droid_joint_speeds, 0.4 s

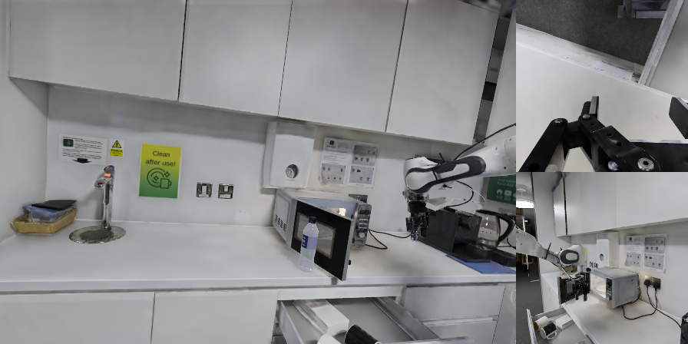R joints -9 -15 -7 -128 -14 108 -12, 420 -177 182, -13 -19 -97, -2 98 -18, 72. Camera -114 973 488, 86 -51 -10, -50 -86 12

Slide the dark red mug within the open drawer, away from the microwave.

[0.18, -0.27, -0.01, -0.67, 0.42, 0.72, -0.04, 0.37]
